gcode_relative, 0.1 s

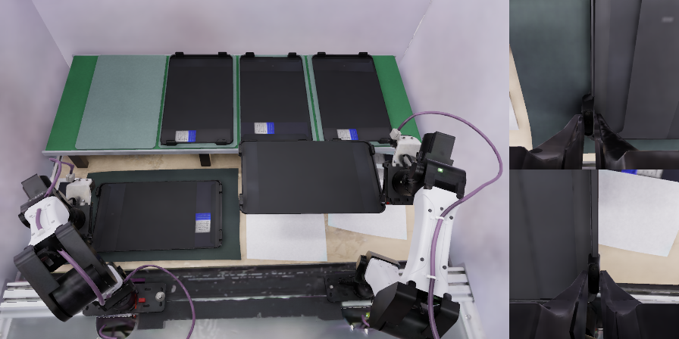R 178 -349 173, 46 5 -89, -2 -100 -7, 10. L 162 420 26, 26 -1 -97, 0 -100 1, 10. Camera -180 19 963, 49 -6 -87, -6 -100 3

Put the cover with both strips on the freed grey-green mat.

T1 G91 G1 X0.0 Y0.0 Z0.0 A0.0 B0.0 C0.0 S0.0
T2 G91 G1 X0.1 Y0.0 Z2.2 A-0.9 B-0.3 C0.0 S0.4
